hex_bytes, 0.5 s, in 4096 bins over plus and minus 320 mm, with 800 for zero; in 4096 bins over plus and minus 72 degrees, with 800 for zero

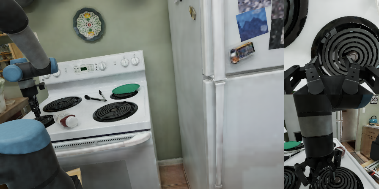R -636 380 930, 2 100 -4, 43 -5 -90, 54. Camera 420, -5 35 93, 99 14 0

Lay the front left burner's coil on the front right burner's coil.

8007FC8308008008005EA
